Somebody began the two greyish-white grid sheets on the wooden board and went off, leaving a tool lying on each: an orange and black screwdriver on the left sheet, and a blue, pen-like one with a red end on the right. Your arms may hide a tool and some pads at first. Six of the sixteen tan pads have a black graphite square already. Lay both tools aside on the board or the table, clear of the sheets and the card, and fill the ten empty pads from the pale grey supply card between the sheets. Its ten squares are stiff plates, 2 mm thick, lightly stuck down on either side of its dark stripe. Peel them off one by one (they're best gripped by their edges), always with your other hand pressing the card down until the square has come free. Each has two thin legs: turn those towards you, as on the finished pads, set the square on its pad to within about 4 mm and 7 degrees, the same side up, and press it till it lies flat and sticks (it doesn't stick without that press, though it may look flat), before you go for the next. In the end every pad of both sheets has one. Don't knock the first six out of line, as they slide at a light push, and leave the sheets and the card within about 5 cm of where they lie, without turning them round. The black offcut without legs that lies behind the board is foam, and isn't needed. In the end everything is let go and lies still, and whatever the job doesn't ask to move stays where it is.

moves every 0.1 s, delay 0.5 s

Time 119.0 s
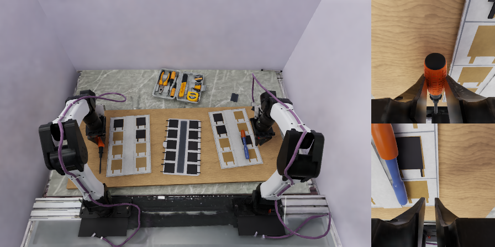C560 R586726357501600503600499509027 L412731360500600502599499516023

R489499494495503499500 L494493503502503501490
R492503495495503499500 L494498503501503500490
R493507496495502499500 L494501502
R494510497495501499500 L493504501
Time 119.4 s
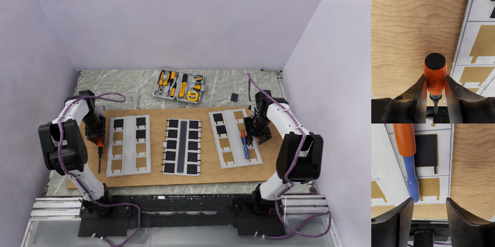C560 R580724357501600504600499508044 L411731360500600502599499516023

R495512497495501499500 L494506500
R496510497495501499500 L496507500499502500490
R497511496495500499500 L498509498
R497512496496500499500 L498510497
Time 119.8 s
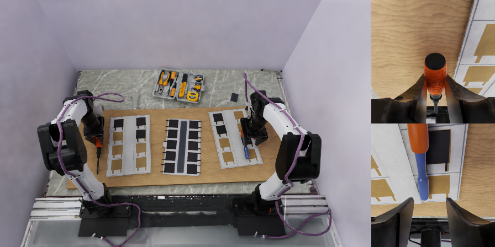C560 R577724355500600503600499505044 L409731360500600502599499514023

R496514496496500499500 L497510496
R496513497497500499500 L497508497
R497510499 L498506498
R498508500 L499504499
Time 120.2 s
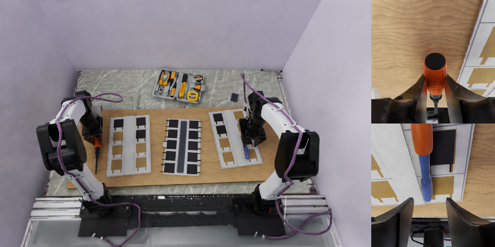C560 R576726355501600500600499504044 L408732360500600502599500514023

R499506501 L499503498
R499506500 L499503497
R499506500 L499503497
R499506500 L500502498
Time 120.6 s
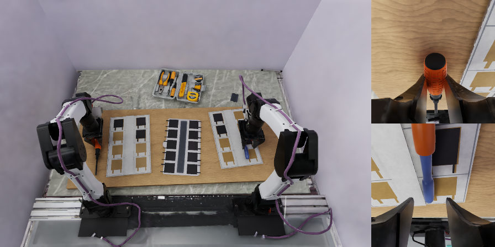C560 R575727354501600498600499504044 L407734359500600502599499514023

R500504500
hold
hold
hold
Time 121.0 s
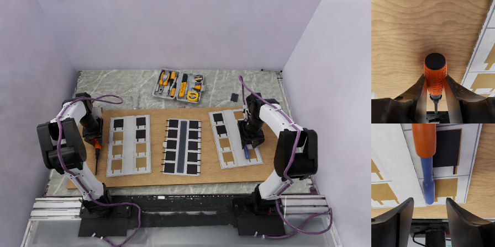C560 R575728354501600498600499504044 L407734359500600502599499513023

hold
R501504498
R501507498
R501509497
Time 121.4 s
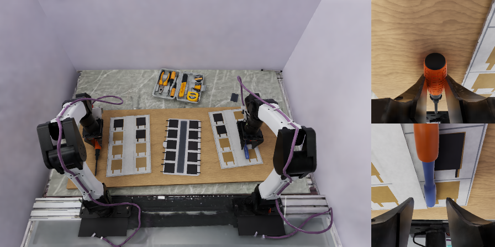C560 R574729354501600497600499504044 L407735359500600501599500513023

R501509499
R501509501502501500500
R501509502
R501507503
R500504504
R500502505502501500500
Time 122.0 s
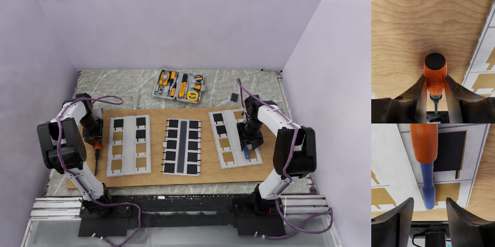C560 R575731353501600496600499504044 L407735359500600501599500513023

R501502504
R501501502
hold
hold
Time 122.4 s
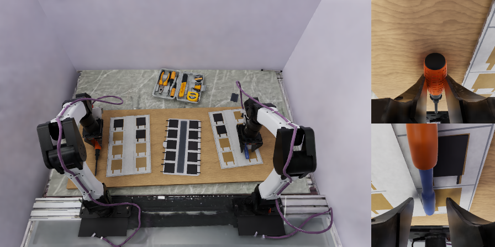C560 R575734352501600497600499504044 L407735359500600501599500513023

hold
R501500501501500500462
R501500500500500500462
R501500500500500500474
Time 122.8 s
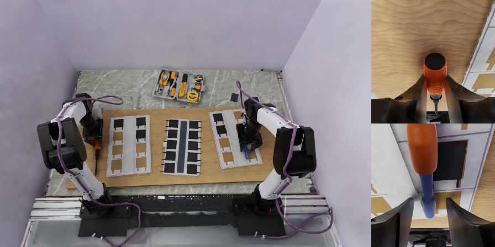C560 R575734353501600498600499503044 L407735359500600501599500513023

R500500500500500500491
R500500500500500500491
R500500500500500500491
R500490505503500501490
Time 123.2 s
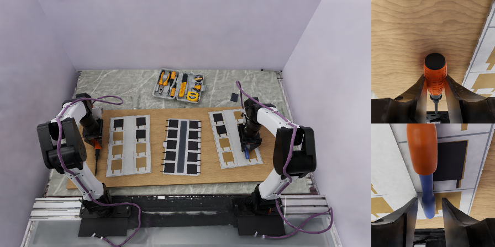C560 R575734353502600498600499503016 L407735359500600501599500513023

R500479510506500501490
R500475509505500501490
R499471508504500501490
R512475506503499500490
R525481503
R539485504501498500490
